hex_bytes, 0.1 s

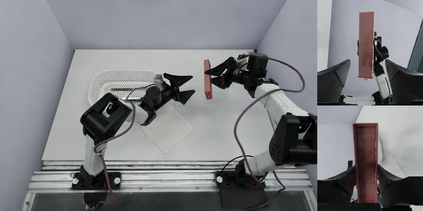R 227 644 522, -64 42 64, 41 90 -17, 46. L 137 655 481, 77 -8 64, -26 -94 20, 83. Camera 856, 0 87 50, 100 0 0

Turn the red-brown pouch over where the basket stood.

8097E780480F7FF817FBF7F47E381080180F7FD01F
